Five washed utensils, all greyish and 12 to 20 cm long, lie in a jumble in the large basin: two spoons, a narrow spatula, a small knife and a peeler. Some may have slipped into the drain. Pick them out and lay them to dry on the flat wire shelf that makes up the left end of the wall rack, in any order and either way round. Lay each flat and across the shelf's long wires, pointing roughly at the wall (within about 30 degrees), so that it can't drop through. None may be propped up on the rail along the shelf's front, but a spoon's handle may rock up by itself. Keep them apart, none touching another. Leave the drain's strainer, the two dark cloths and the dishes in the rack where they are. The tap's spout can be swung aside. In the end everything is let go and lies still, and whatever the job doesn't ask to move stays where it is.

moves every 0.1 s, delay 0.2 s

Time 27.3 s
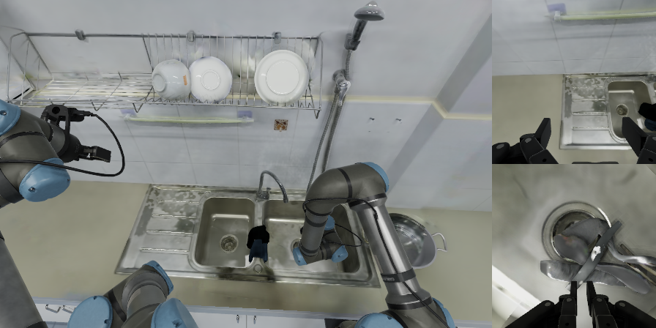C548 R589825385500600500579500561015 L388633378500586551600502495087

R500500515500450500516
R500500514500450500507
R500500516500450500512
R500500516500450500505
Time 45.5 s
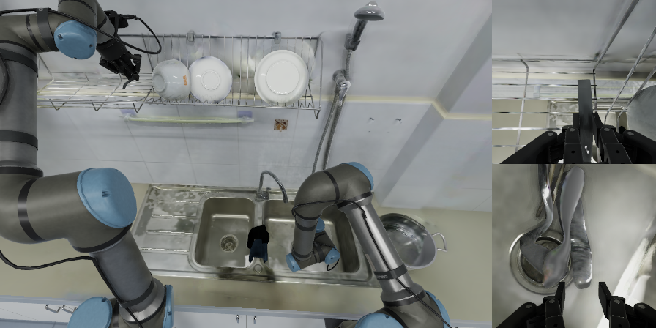C548 R578826381502600495532495406046 L405607448508593537600493497019

R496511496500499500500 L500502505
R494518495500498500495 L501507507500499500490
R495520495500497500495 L501512508
R497517497 L501518505
R499512498 L500520502
R500507500 L500520500
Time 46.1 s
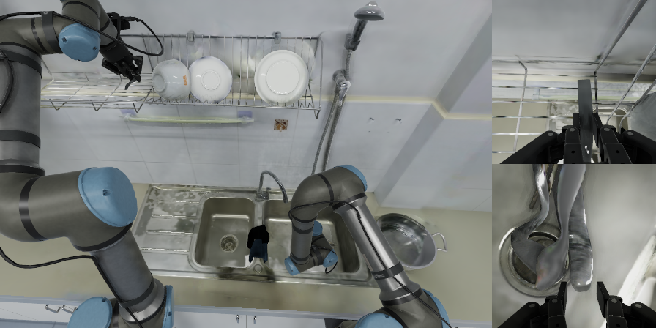C548 R576832379502600495534495406041 L405610451507593537600493498019

R500506500 L500518500
R501504500 L500513500
R502504500 L500510500
R504502501 L500505500
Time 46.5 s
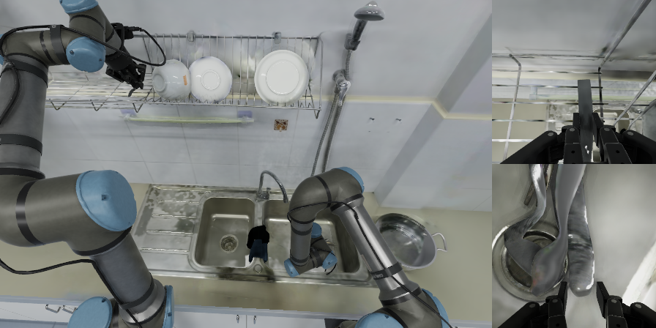C548 R576835379502600495535495406041 L405617451507593537600493498019

R505502502 L500504500
R504500501
hold
hold
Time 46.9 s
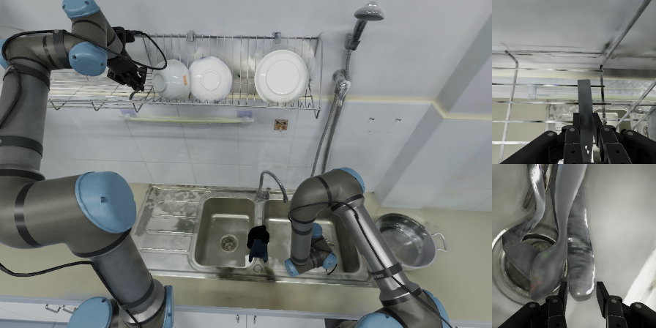C548 R577836379502600495535495406041 L405619451507593537600493498019

hold
hold
R500500500500500499460 L500500500500500501514
R500500500500500500460 L500500499500500501512
